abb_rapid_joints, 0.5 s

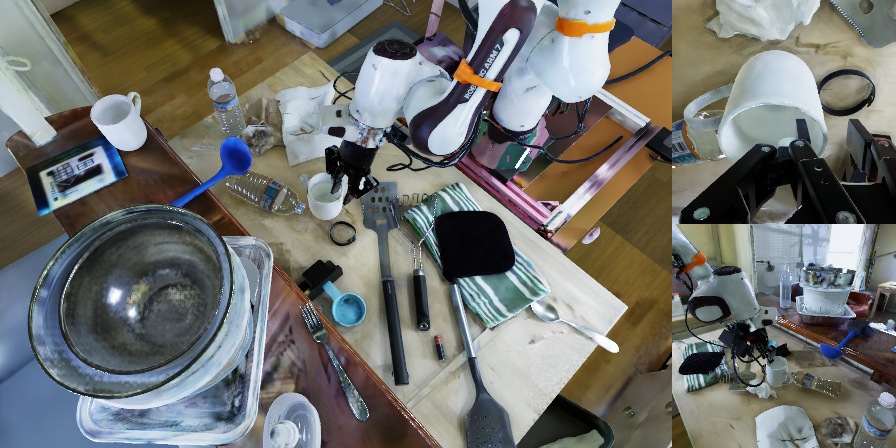R joints -15 -7 4 -157 28 169 -41, 461 -109 105, 34 1 -94, -5 100 0, 35. Camera 784 248 917, -29 -34 -89, -75 66 0
MoveAbsJ [-15.4,-6.7,4.4,-156.7,27.6,168.9,-40.5], vmax, fine, tool0;
g_MoveTo 34.6;

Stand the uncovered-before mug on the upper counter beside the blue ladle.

MoveAbsJ [-13.6,1.3,4.6,-153.3,35.2,173.6,-47.5], vmax, fine, tool0;
g_MoveTo 29.5;
